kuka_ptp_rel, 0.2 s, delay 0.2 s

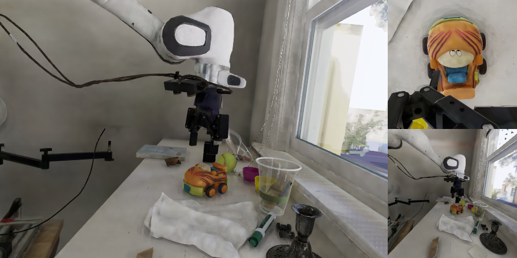R joints 1 -4 -2 -123 1 118 -19, 521 1 100, -2 2 -100, -32 95 3, 88. Camera 317 -586 240, 28 95 -14, 96 -27 8

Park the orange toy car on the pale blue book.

PTP_REL {A1 -0.12, A2 0.71, A3 -0.12, A4 0.86, A5 -0.26, A6 -0.09, A7 -0.61}
GRIP(88.2)
